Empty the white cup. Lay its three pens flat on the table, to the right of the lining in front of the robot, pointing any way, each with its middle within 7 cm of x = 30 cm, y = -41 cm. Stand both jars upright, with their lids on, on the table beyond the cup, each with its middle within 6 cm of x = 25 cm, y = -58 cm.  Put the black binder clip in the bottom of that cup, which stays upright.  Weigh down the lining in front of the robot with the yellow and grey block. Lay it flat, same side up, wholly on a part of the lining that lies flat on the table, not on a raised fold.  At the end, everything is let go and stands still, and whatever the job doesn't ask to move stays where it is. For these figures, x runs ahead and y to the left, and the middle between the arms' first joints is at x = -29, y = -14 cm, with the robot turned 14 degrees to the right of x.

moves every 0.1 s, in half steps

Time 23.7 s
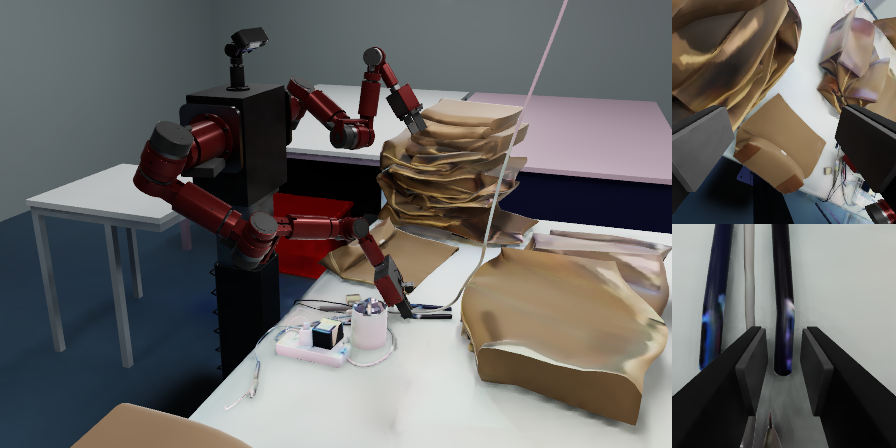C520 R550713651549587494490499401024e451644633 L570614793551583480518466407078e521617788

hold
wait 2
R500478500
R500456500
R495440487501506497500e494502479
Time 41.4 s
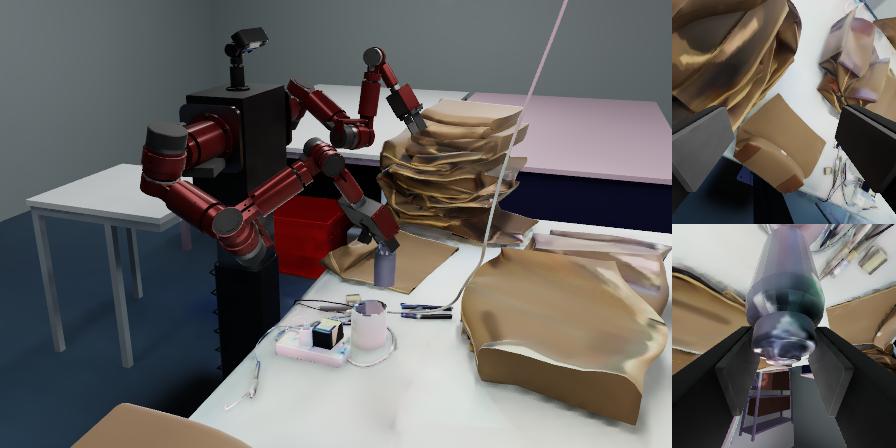C520 R532649622549581532446500584037e440627593 L570614793551583480518466407078e521617788

R509490507
hold
hold
hold
R506504500500504500490e502504506
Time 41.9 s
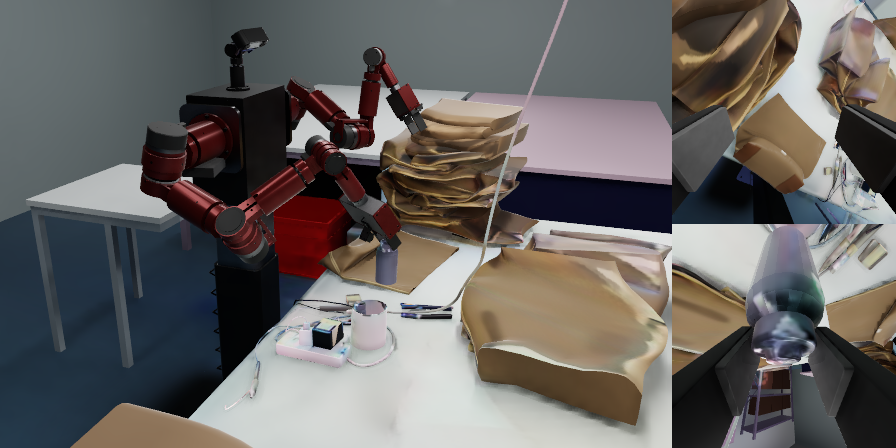C520 R533649623550581532446499584037e442628595 L570614793551583480518466407078e521617788

R526516497501512497490e509514518
R549536493503522497490e518528536
R559558493504528499490e524538553
R561574499503532501490e523542564
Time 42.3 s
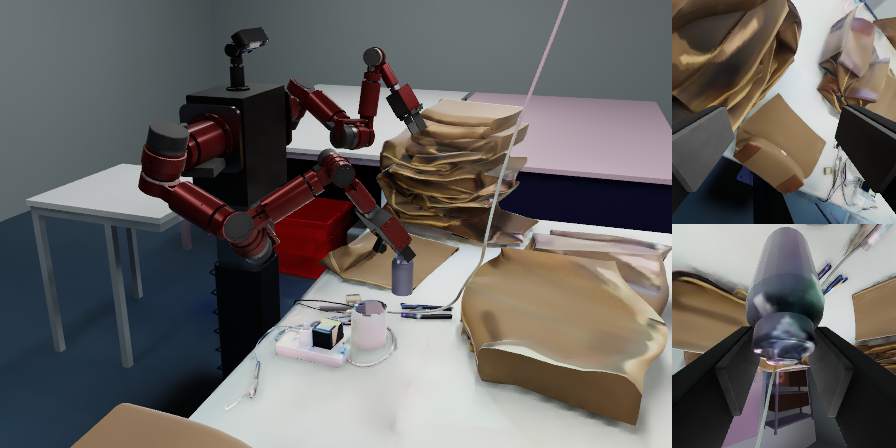C520 R544657620557579523463500593037e445633603 L570614793551583480518466407078e521617788

R555586505501532504490e522544571
R543592512501528504490e515544571
R530588517500522504490e509540565
R517572517500516504490e505530554
